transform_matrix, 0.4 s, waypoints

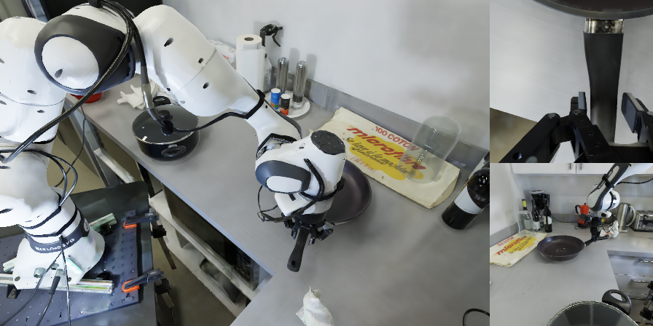R 598 -161 73, -1 0 -100, 75 -66 0, 41. Camera 322 -529 779, 21 69 -70, 96 -29 0
matrix: 0.658 0.753 -0.005 0.598 0.753 -0.658 -0.001 -0.161 -0.004 -0.003 -1.000 0.073; gripper: 0.041

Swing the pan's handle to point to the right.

matrix: 0.657 0.754 -0.004 0.598 0.754 -0.657 -0.001 -0.161 -0.003 -0.002 -1.000 0.073; gripper: 0.000
